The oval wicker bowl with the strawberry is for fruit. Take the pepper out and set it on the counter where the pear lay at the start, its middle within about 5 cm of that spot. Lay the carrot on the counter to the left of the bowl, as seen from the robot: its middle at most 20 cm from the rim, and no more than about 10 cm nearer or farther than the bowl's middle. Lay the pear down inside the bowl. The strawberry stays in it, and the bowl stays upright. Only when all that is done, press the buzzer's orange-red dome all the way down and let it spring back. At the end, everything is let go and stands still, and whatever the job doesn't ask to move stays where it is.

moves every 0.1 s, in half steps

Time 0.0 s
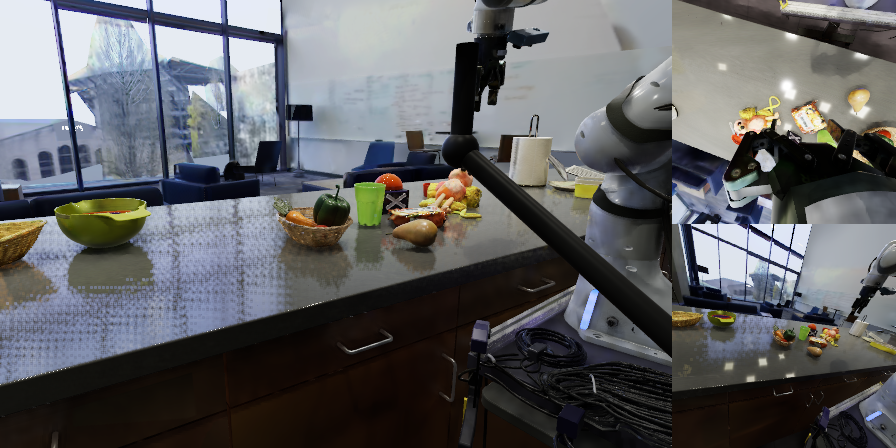C514 R594498513505598521432519430088e646435394

R463528493498498501500e496494516
R370598466488492506500e485478556
R270688410477486511500e462462602
R298668416478490507500e462466592
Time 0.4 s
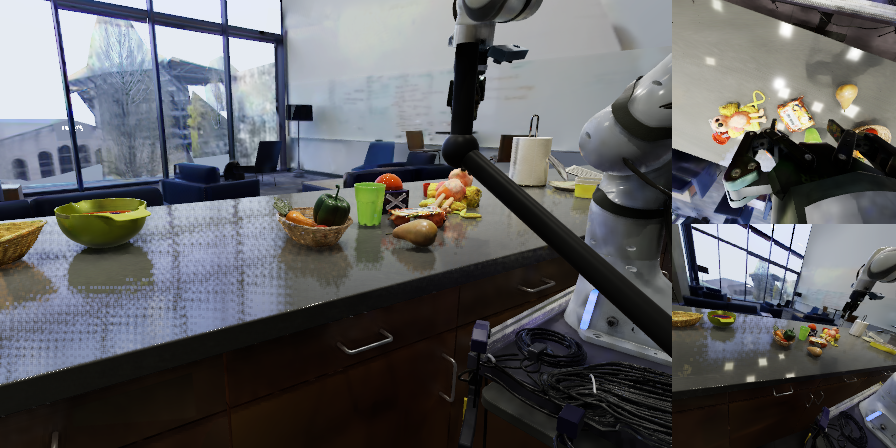C514 R576511507501599516435512425088e645433399

R287712365472492504500e436464610
R366642405481498502500e448476576
R370658371479498501500e437480576
R404630381484500500500e444486557
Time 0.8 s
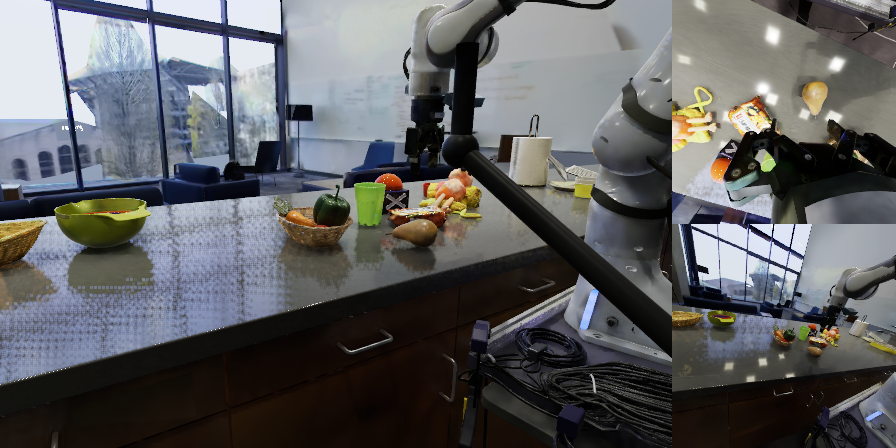C514 R554534491501600505438505422088e637429411

R434590413487502501500e460492538
R466548451493504503500
R487514485497504503500
R495498497499504504500
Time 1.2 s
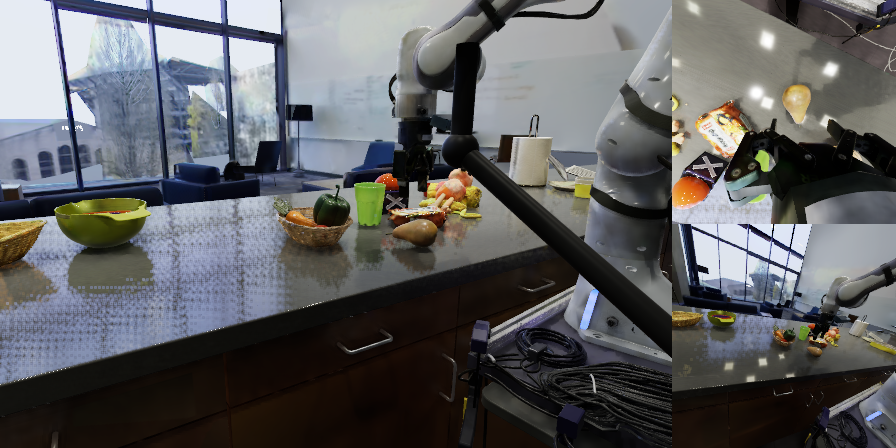C514 R546546481502600500439501421088e632428417

R496494499
R496494499
R496494499
R499496498
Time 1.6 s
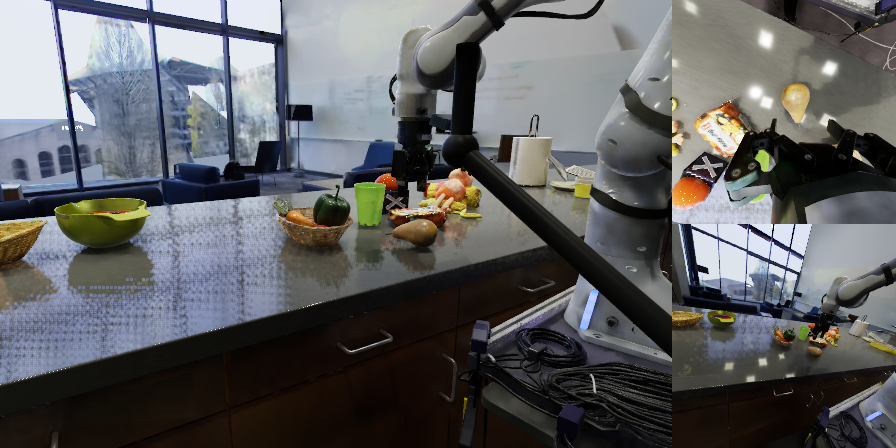C514 R546546481501600500438500422087e632428417

R500496498
hold
hold
hold
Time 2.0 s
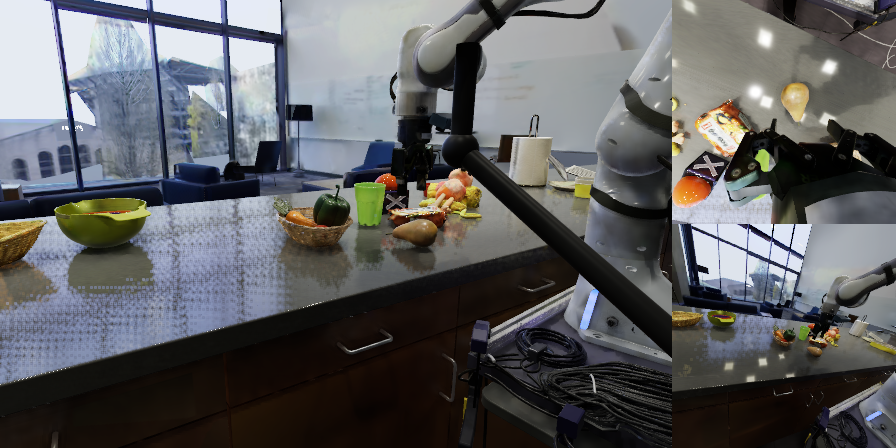C514 R546545481500600500437500422087e632428416

hold
R502502499
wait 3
R514522491500502500500
R526546484500504500500
R536568478500508500500
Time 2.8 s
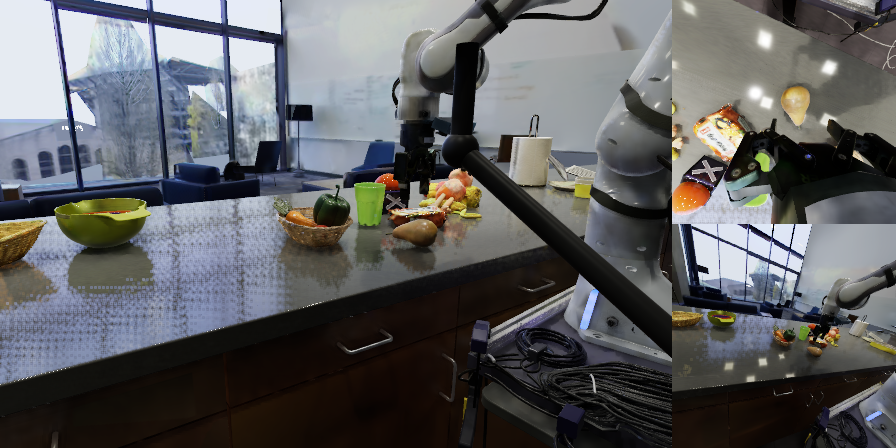C514 R547547480500600500437500422087e632428416

R541582475500508500500
R533566481500506502500
R521568490
R509570498
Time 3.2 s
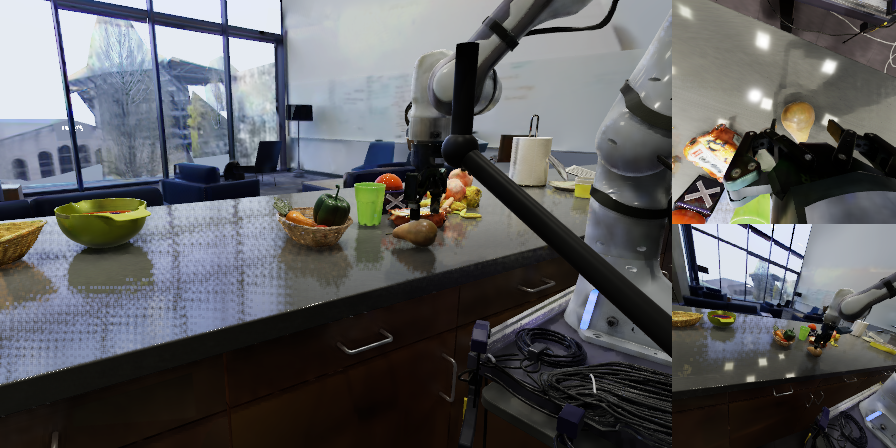C514 R553558476500600500434499425087e632428417

R501568502
R497568505
R494556507
R494544509
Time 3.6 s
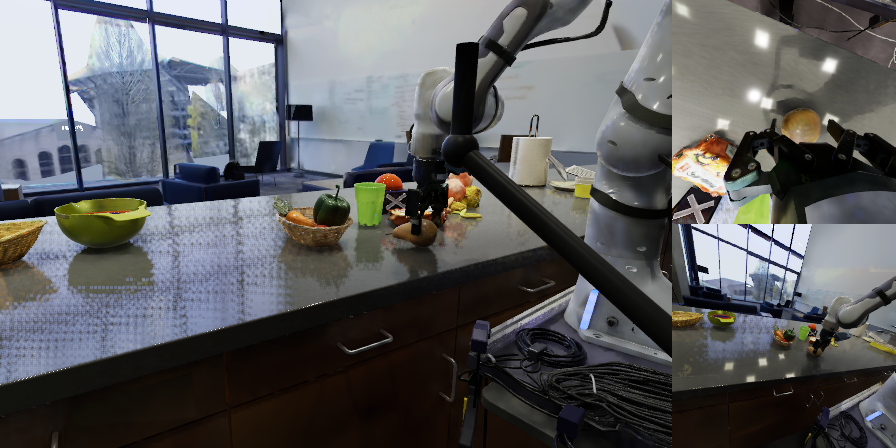C514 R553566475499600500434499425087e627427420

R494534507500500498460
R494526507500500498460
R494514507500500498460
R494506507500500498460
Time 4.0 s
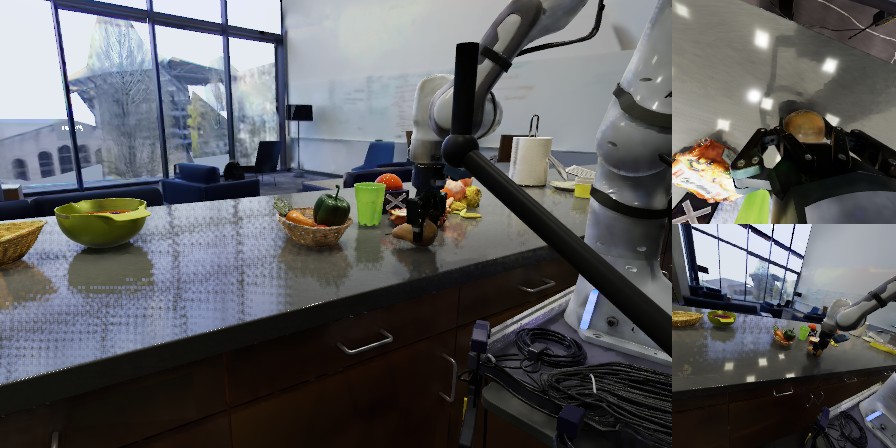C514 R553569475499600500434499425065e625427422

R495504505500500498460
R497506505500498498460
R495484505500494498460
R495462505500490498460
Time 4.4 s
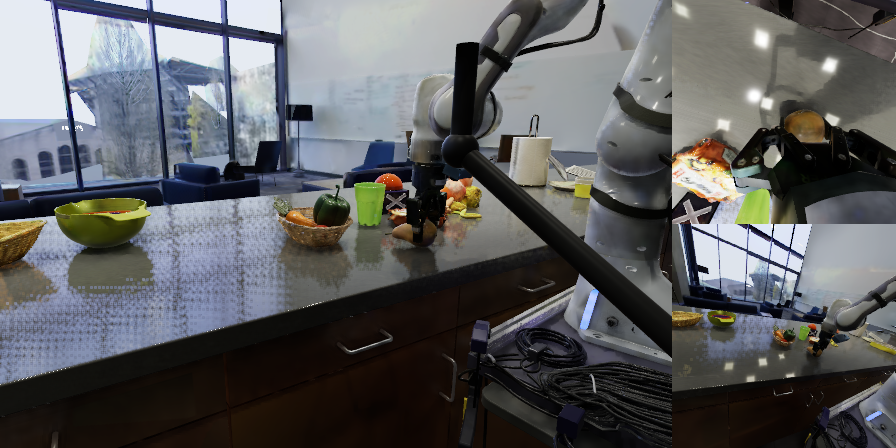C514 R553569476499600500434499425063e625427422

R478442497500476498490
R461426491500462498490
R437434479500456498490
R420448471499456496490
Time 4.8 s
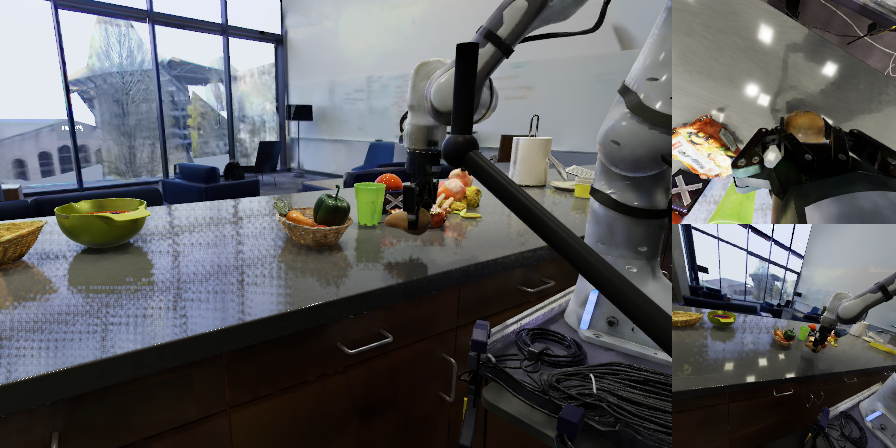C514 R548560474498600501445499417063e629427419

R427466471499462496490
R421484469499466496490
R415496470497468495490
R418504473497472493490
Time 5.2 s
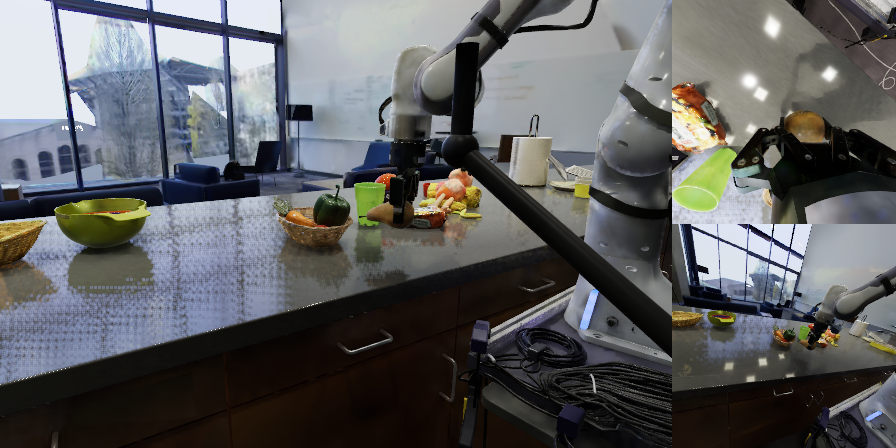C514 R538556469497600502458501409063e627427420

R416514474496470493490
R421520478496472493490
R427522479496472493490
R434522483496474493490
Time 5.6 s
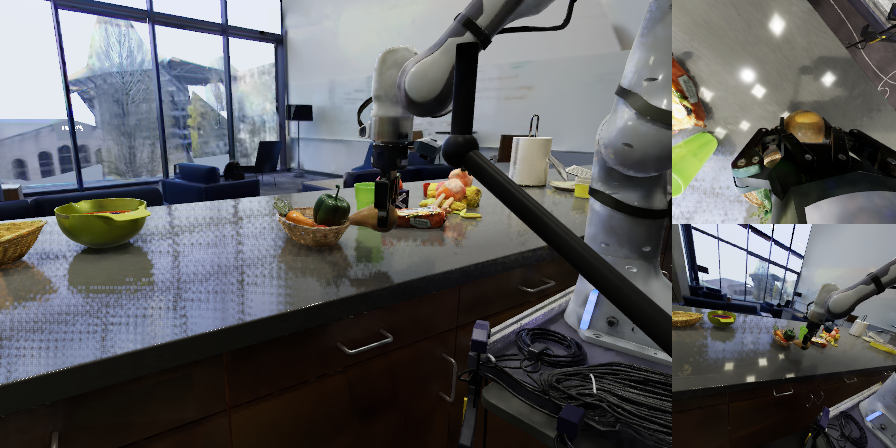C514 R528557466498600502468501405063e620428423

R449518488497480495490
R459520492497480495490
R468522495497480495490
R470524495497480495490
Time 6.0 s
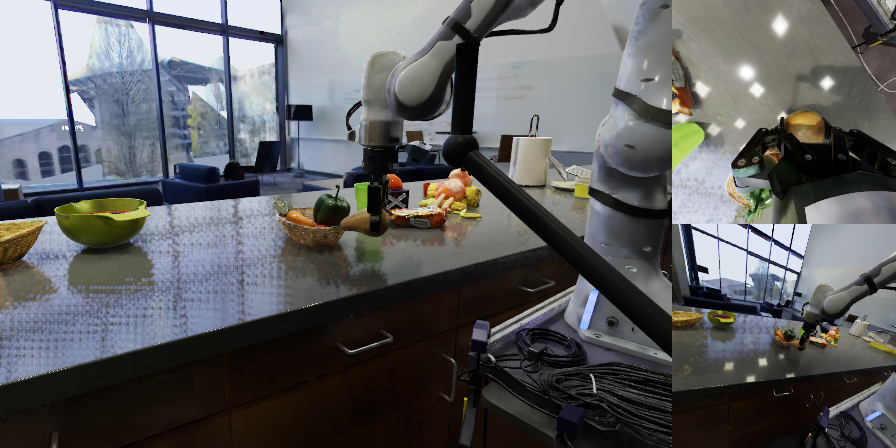C514 R525559464499600501476500403063e615428425

R470526495499480498490
R470526497499482498490
R470526497499482498490
R470526497499482498490
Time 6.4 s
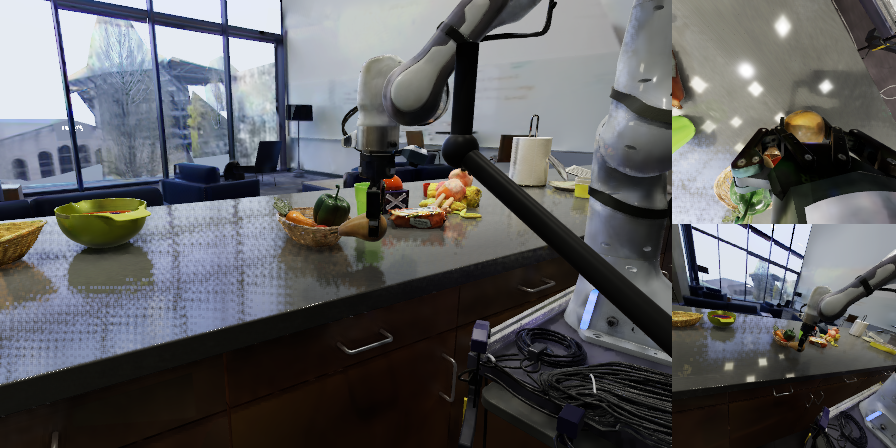C514 R523562463500600500482500402063e613429426

R472520498500484500490
R475516500500488500490
R479512501500490500490
R481508502500492498490
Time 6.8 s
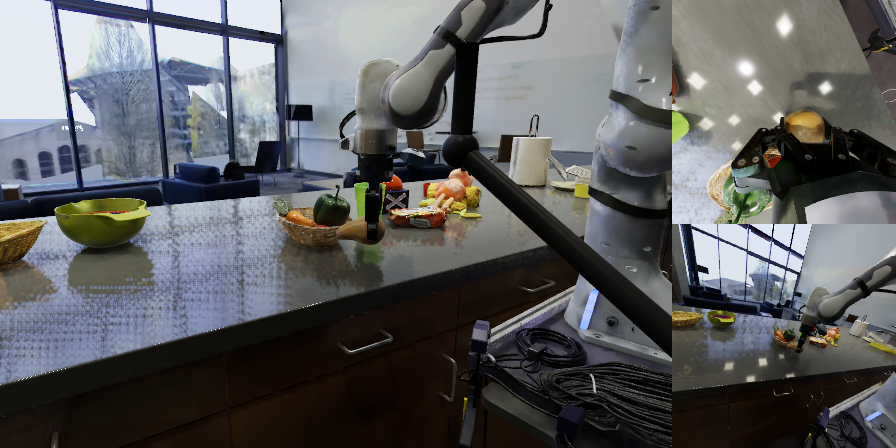C514 R522563463499600500485500401063e611429427

R481508502500492498490
R482508500500494498490
R485508501
R489508502
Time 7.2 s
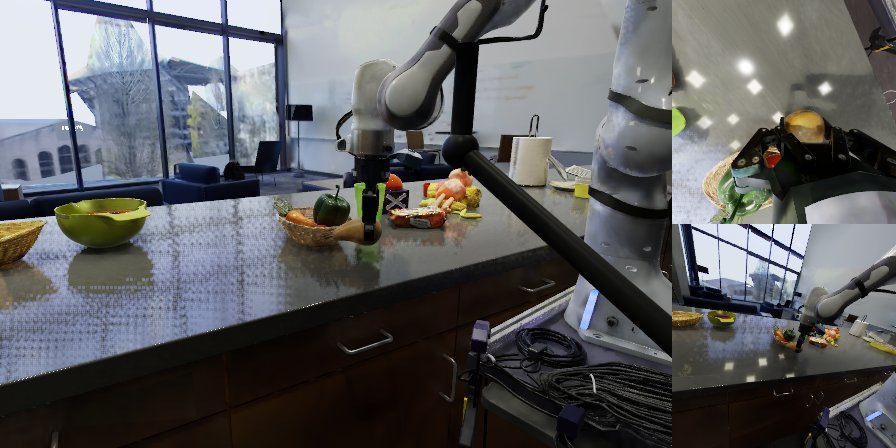C514 R521564463499600500486500401063e610429427

R495506503
R499502504
R501498502
R503496503
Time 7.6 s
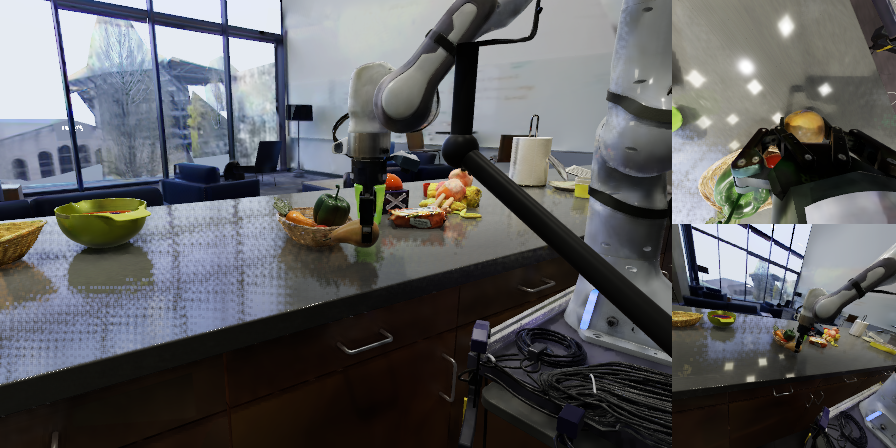C514 R519565463500600500488500401063e608430428

R506496501
R506496501
R506496501
R506496501
R506496501
R506496501
R506496499
R504496499
R504498499
R507498497
R507500497
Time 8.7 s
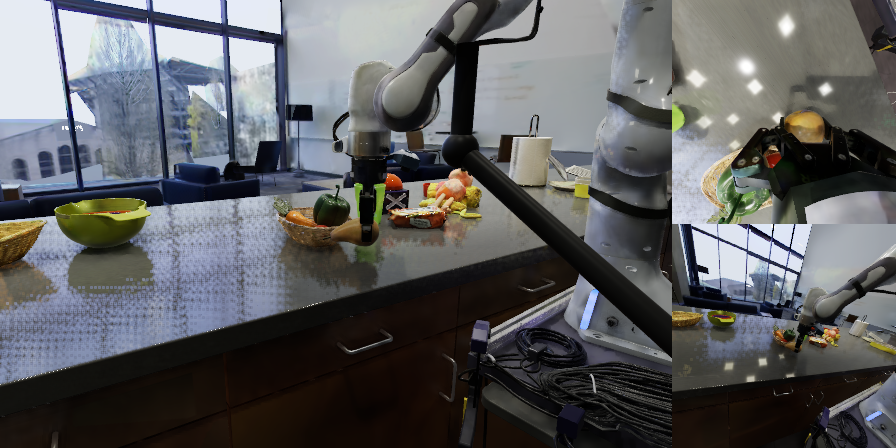C514 R519564463500600500488500401063e608430428

R505500497
hold
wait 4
R498512500
R498524500
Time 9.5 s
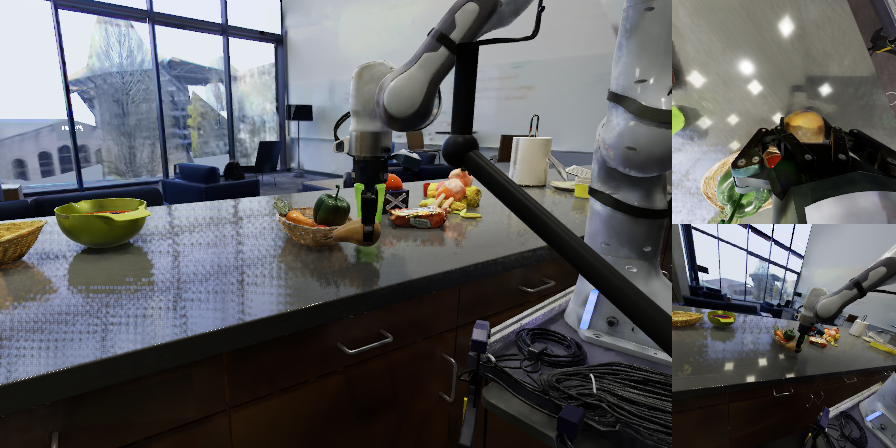C514 R520564463501600500487500401063e609429428

R498528500
R494532501
R489528504
R487526503
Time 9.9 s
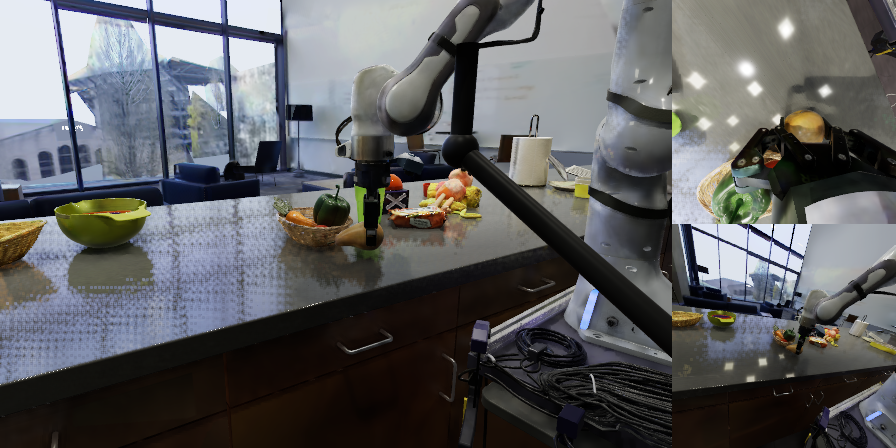C514 R522566463502600500487500401063e608430428

R485524505499500504525
R485524505499500504525
R487522505499500504525
R487520505499500504517
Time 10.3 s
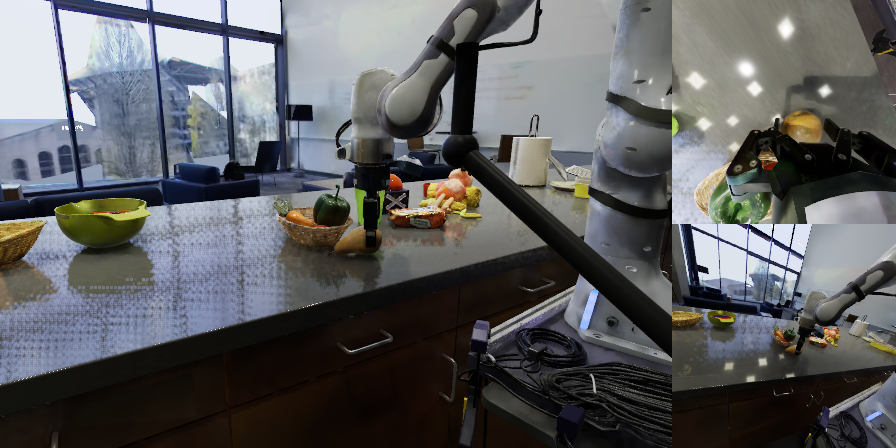C514 R522567463502600500487500401079e607430429

R487486505499500504508
R487452503
R485420505504512511500
R487394505504524517500
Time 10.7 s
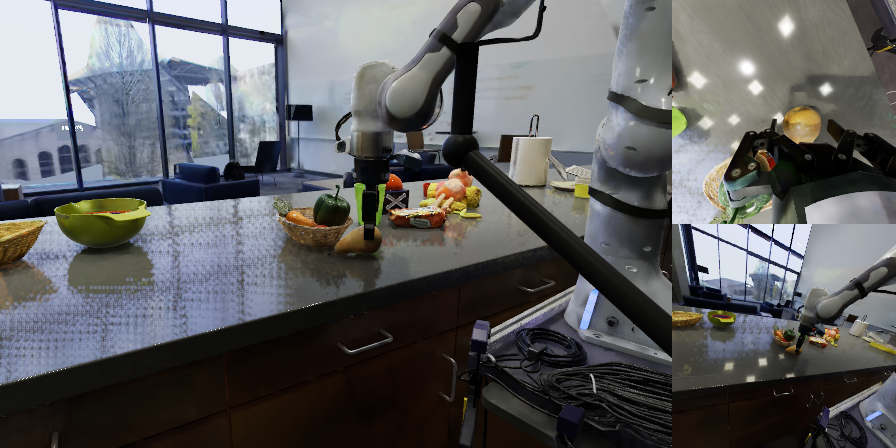C514 R520562464499600501485501401087e611429427

R486390507507536522500
R490396506508544527500
R492414508508548528500
R491428510508548528500
